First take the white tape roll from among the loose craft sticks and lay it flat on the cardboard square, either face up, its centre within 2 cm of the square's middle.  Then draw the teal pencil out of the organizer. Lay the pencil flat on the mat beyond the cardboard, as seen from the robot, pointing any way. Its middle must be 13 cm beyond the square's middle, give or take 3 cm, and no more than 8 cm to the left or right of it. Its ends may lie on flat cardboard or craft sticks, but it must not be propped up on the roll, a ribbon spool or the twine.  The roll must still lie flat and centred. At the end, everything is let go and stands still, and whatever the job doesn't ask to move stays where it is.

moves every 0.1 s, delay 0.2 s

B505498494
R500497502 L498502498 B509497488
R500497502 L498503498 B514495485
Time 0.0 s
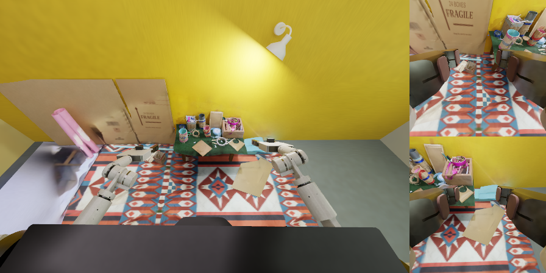C550 R607708410502569573600501496101e614649250 L397719405502565576600499498102e388652240 E500550

R500498501 L499502498 B517493480
L499501498 B518492478
L499501499 B518492477
L499501499 B518492477
B518492477
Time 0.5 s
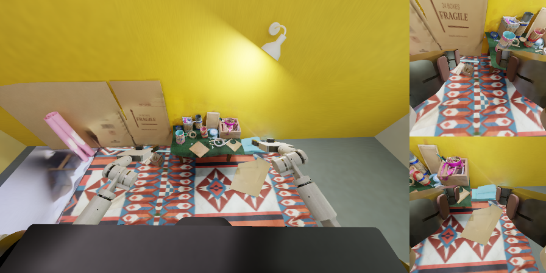C550 R607707411504569572600501493101e609647251 L396717411504565576600499496102e383650246 E500550

B518492476
B518492476
B518492476
B518492476
B518492476
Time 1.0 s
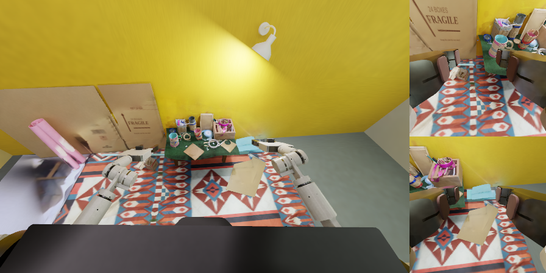C550 R612704409503569573600501495101e616645249 L401715406503565576600499497102e391648241 E500550

B518492476
B518492476
B518492476
B518492477
B518492477
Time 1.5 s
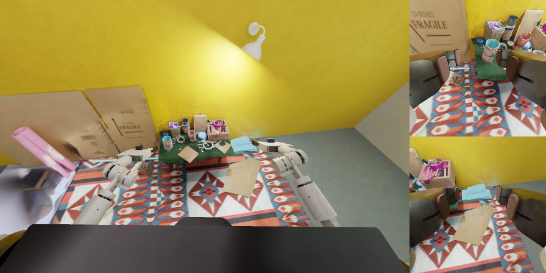C550 R608705410503569573600501495101e612646249 L397716407503565576600499497102e387649241 E500550

B518492476
B518492476
B518492476
B518492476
B518492476
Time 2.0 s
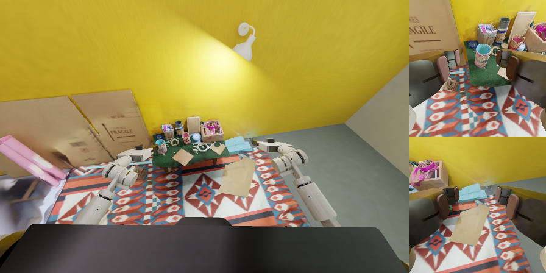C550 R611706412502569573600501496101e617646252 L400716406502565576600499498102e392649240 E500550

B518492476
B518492476
B518492476
B518492476
B518492476
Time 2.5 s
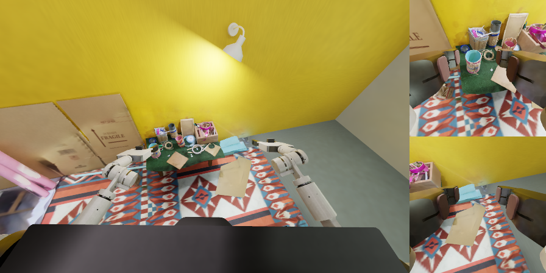C550 R607708408504569573600501494101e610648248 L397718407503565576600499496102e385651241 E500550

B518492476
B518492477
B518492476
B518492476
B518492476
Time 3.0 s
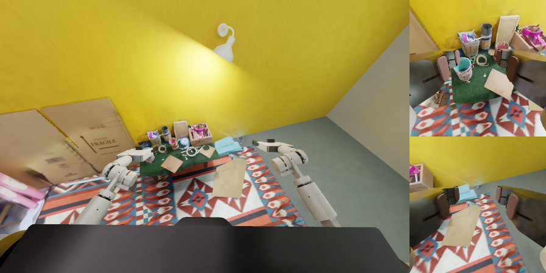C550 R609709408503569573600501495101e614650247 L399719404503565576600499497102e389653238 E500550

B518492476
B518492476
B518492476
B518492477
B518492477
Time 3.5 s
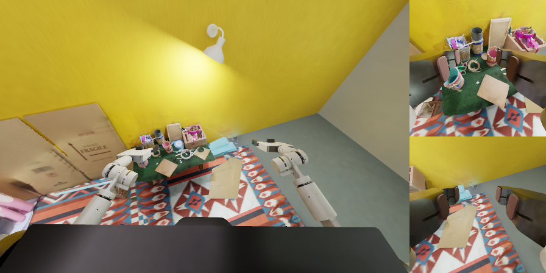C550 R612704410504569573600501494101e615645250 L402715408503565576600499496102e390648243 E500550

B519493476
B519493476
B519493476
B518492476
B518492476
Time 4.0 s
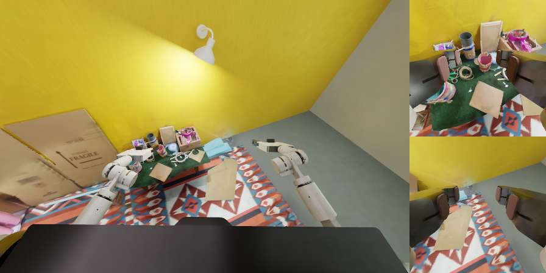C550 R611707410504569573600501494101e614647250 L400717409503565576600499497102e389650243 E500550

B518492476
B518492476
B519492476
B519492477
B519492476
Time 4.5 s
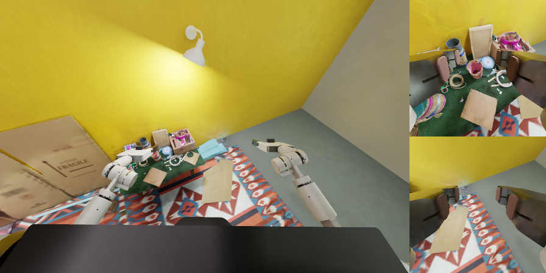C549 R611703413504569573600501495101e614644253 L400714411503565576600499497102e389647245 E500550

B519493476
B518493476
B518493476
B518492476
B518492477
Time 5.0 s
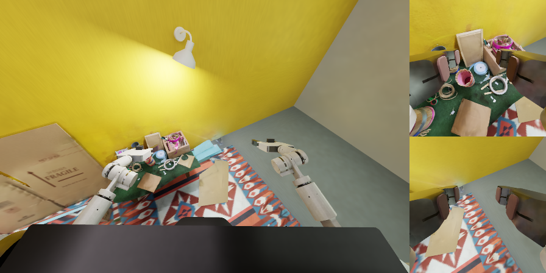C550 R610706411503569573600501495101e615647251 L399717407502565576600499498102e389650241 E500550

B519492477
B514494482
B509496488
B505498492
hold
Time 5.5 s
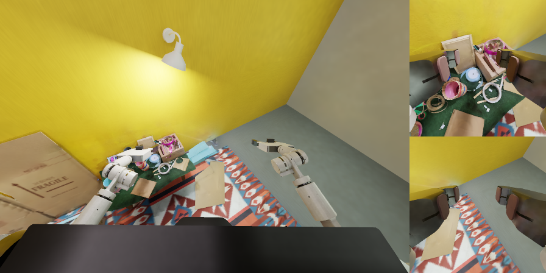C550 R609706411504569573600501495101e612646251 L398716408503565576600499497102e387649242 E500550

hold
hold
hold
hold
hold
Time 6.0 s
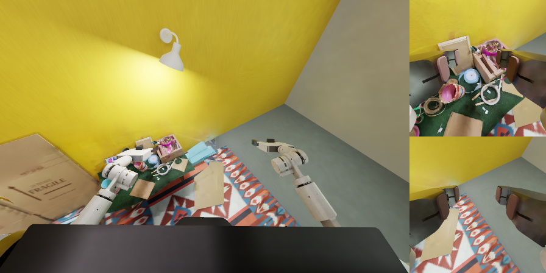C550 R608706411503569573600501495101e612646251 L397716407503565576600499497102e388649242 E500550

L501502498499499500500
L501504497497498499500
L503506495494497498500
L504508493492495498500
L506510491490493497500
L506513488487492497500
L508517486485491496500
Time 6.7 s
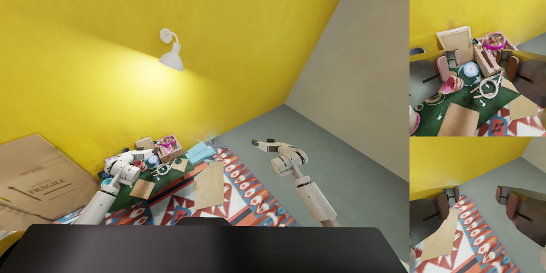C550 R608706411503569573600501495101e612646251 L397721402499575566600496506102e392648249 E500550

L509520485483489495500
L509525484482488495483e509487547
L510528484482489496483e502484549
L507530484483490496489
L506529485484490496490
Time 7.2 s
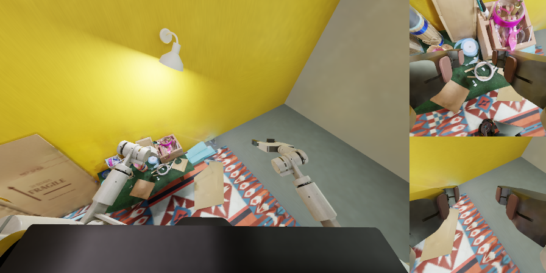C550 R608706411503569573600501495101e612646251 L402736392494593536596495528085e400643269 E500550

L506527487487492497490
L505524490490494498488e495482531
L504520492492495498500e492485525
L501517494494497499500
L501511496496498499490
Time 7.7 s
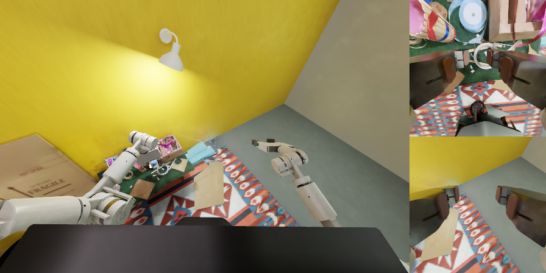C550 R608706411503569573600501495101e612646251 L405751384496599512591498542057e401635287 E500550

L501507497497498499486
L500504499
hold
L500500500500500500505
hold
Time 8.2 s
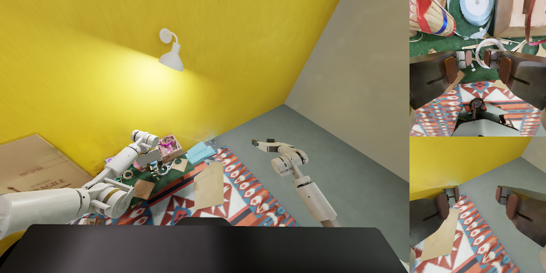C550 R608706411503569573600501495101e612646251 L405754383497600508589499545046e401631293 E500550

hold
hold
L500500500500500500505
hold
hold
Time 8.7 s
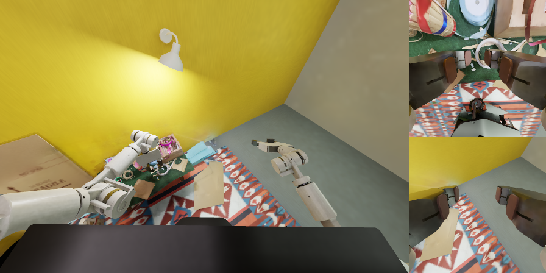C550 R608706411503569573600501495101e612646251 L405754383497600508589499545046e401631293 E500550

hold
hold
L500500500500500500505
hold
hold
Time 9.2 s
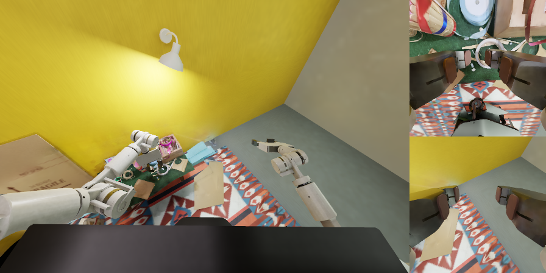C550 R608706411503569573600501495101e612646251 L405754383497600508589499545045e401631293 E500550

hold
L500500500500500500505
hold
hold
hold
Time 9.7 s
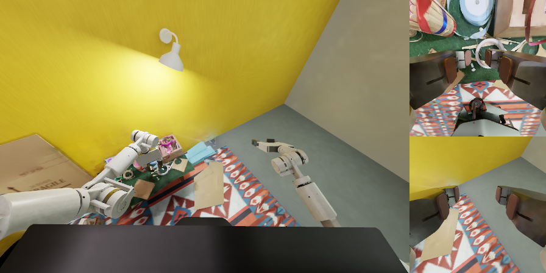C550 R608706411503569573600501495101e612646251 L405754383497600508589499545042e401631293 E500550

L500504500500500500505
L500508500
L500515500
L500521500
L500520499500500501505
